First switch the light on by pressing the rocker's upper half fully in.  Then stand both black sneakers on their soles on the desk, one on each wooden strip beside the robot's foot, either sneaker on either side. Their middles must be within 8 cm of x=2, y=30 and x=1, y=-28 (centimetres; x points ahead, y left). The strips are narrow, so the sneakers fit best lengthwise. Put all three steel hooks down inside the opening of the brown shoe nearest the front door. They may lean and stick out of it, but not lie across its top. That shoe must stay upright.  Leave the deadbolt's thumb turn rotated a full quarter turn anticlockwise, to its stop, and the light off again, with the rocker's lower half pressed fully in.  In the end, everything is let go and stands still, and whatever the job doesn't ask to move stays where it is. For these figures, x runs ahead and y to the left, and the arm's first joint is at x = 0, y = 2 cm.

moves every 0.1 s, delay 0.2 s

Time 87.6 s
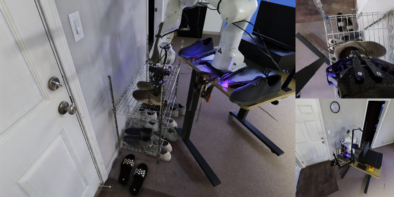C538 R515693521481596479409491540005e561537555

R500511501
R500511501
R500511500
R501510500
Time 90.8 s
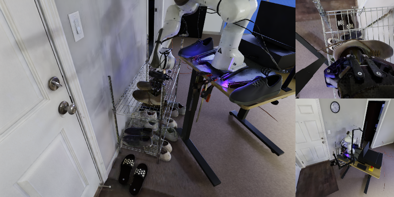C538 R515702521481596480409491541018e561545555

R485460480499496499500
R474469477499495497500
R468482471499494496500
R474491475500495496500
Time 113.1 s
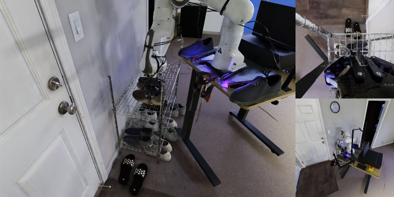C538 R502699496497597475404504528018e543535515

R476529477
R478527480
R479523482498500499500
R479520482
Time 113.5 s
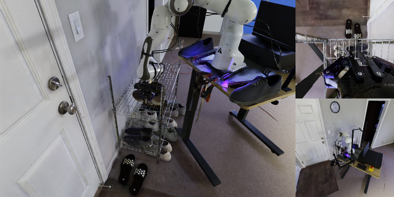C538 R497707490499597475404506527024e541542506

R480517482
R482514482
R484511482
R485509483
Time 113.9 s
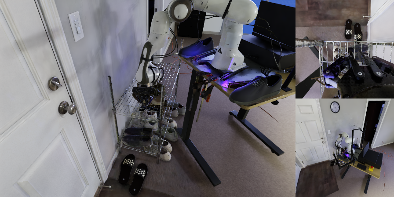C538 R494713488500597474404507527024e541549503

R486508484498500499500
R487507484
R487507485
R488504486
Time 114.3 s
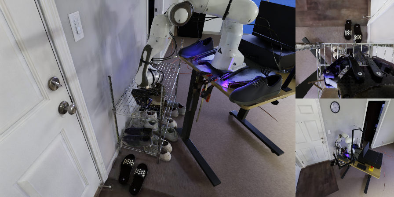C538 R492716486500597474404507527024e541553501

R490502487
R491500487
R492499488
R492498488
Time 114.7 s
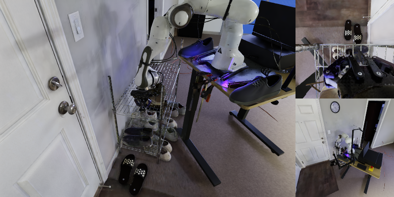C538 R491718485500597474404507526024e541555500

R492498488
R493498489
R495499493
R498500496
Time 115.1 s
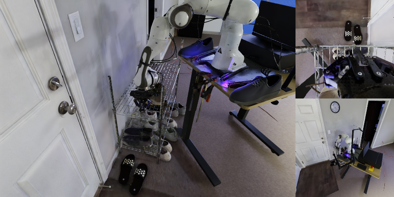C538 R490718483501596473404508526024e541555499

hold
R501501502
R501500502
hold
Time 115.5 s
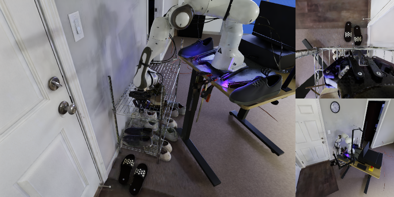C538 R489718482501596473404508526024e541555498

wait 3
R499500497
R498501494
R497502493
R497504491
R497505489
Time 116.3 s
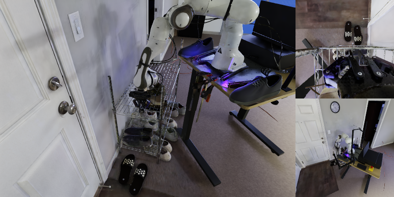C538 R489718482501596473404508526024e541556498

R497506489
R497506488
R497507488
R497506490
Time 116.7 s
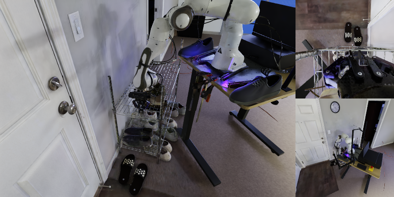C538 R488718480501596472404509526024e542557497

R497507490
R497507491
R497507491
R497507492
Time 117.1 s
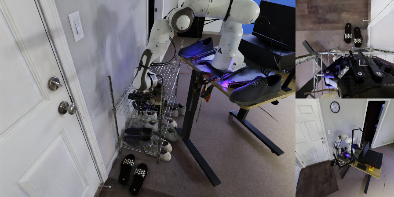C538 R488720478501596472404509527024e542558495

R497508492
R497508493
R498509493
R498510494
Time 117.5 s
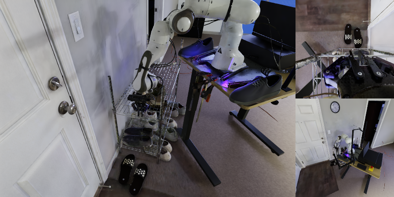C538 R487721475501596472404509527024e542560494

R499510495
R499511496
R499512497
R499512498
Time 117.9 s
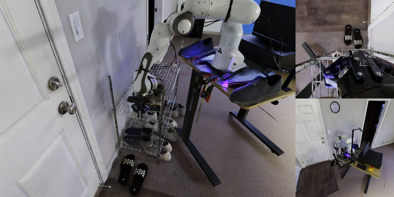C538 R487723473501596471404509527024e543563493

R500511501
R501511503
R501510504
R501509505
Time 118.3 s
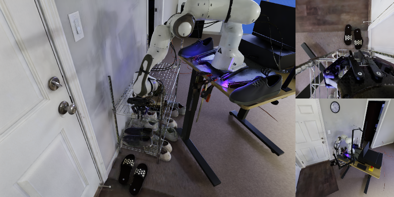C538 R487725473501596471404509527024e543565492

R501509506
R501508507
R502508508
R502508508
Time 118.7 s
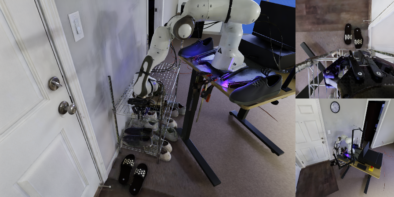C538 R487727474501596472404509528024e544567492

R502507508
R502507509
R503508511
R504509513
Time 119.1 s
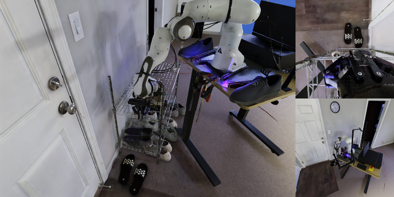C538 R487729475501596472404509528024e544568493

R504508513
R505508513
R505508513502498500476
R505508513502498500476
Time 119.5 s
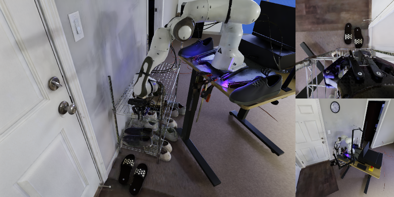C538 R487729475501596472404509528024e544569493

R505507513502498500479
R507507512502498500489
R508507512502498499495
R507507512502499499495
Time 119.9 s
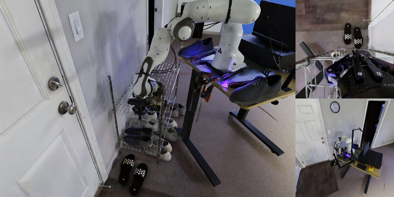C538 R486729475500596472404508527006e544569493

R507507512501499499495
R507507512
R507507512
R507507512
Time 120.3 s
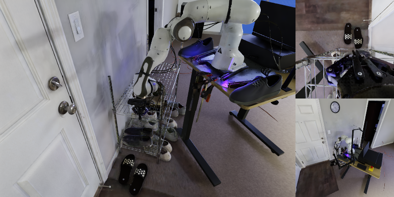C538 R487729475501596472404509526006e544569493

R507507512
R507507512
R507507512
R507507512
R507507512
R507507512
R507507512
R507507512
R507507512
R507507512
R507507512
R505499507
R502491503
R500482497
R497472492
R495455486
R495440479
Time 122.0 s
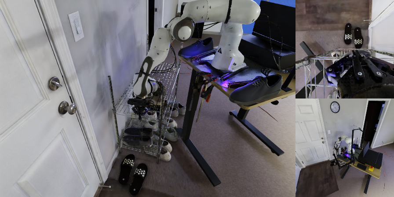C538 R486729475501596471404509526006e544568493

R499426484
R505417492
R513414507
R519413519
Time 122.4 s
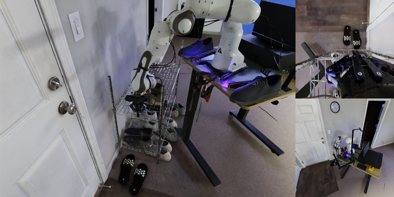C538 R482715472500596471403508525006e542556493

R520433516
R527438523501502501495
R533441528501502502495
R537449531501503504495
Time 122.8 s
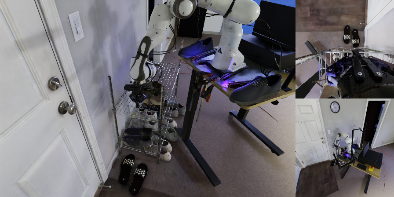C538 R483699478501596473404508526006e542539495

R538455532501503505495
R537461530501503506495
R537468530502504506495
R536474530502504507495
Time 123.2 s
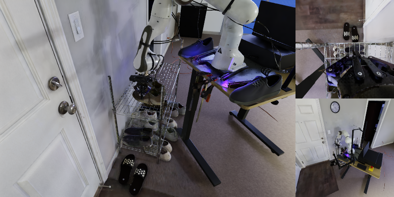C538 R491689490497597475405505529006e544527503

R536478530502504507495
R535480531502503507495
R533483533502503507495
R530487532502503506495
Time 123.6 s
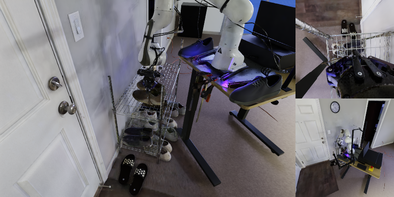C538 R501685501490597477406498534006e547523521

R523491522501503504495
R517495517501501503495
R512497513
R509497511503499501495
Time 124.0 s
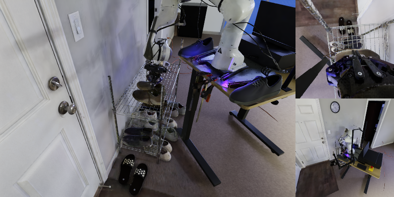C538 R510683512484596478408493538005e556526543

R507496509503498501495
R505495508503498501495
R505495508
R506496508
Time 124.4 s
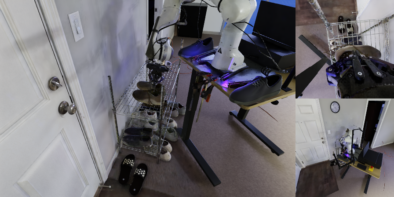C538 R512684517483596478408492539005e559528550

R507496508
R507497509
R507497509
R506496506
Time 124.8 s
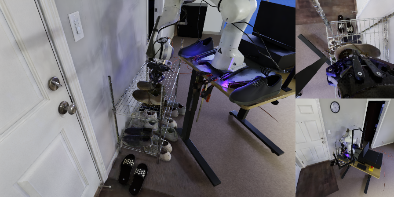C538 R513684519482596478408492539005e561528551

R505496502
R504496499
R504495498
R503495499
